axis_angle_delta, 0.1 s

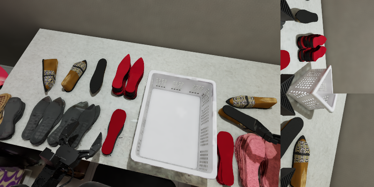R 487 -461 185, 77 28 -57, 36 -93 3, 108. L 268 235 157, 96 -15 -25, -16 -99 0, 108. Camera 164 -8 801, 42 12 -90, 27 -96 0

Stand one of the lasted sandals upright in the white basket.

left position: 0.8 0.9 -0.2; rotation: -0.02 0.96 0.28 1.6
